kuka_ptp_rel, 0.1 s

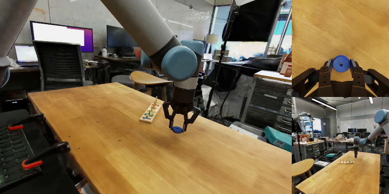R joints -213 -57 101 -134 -90 -64, 590 -216 44, 0 0 -100, 52 -86 0, 35. Camera 124 -504 330, 66 67 -33, 73 -68 9

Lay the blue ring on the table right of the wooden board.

PTP_REL {A1 0.02, A2 0.22, A3 0.06, A4 -0.28, A5 0.00, A6 0.02}
GRIP(0.0)
